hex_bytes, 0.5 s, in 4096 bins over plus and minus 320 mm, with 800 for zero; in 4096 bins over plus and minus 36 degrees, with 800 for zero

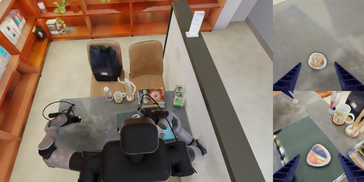R -9 1151 437, -71 61 34, 43 0 90, 87. L -541 1275 476, 13 86 49, 96 0 -27, 76. Camera 1336, -1 86 50, 100 2 0

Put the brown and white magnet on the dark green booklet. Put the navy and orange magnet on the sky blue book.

7A27FB87260F7FA98926C7707FF8F07FB7FD802436
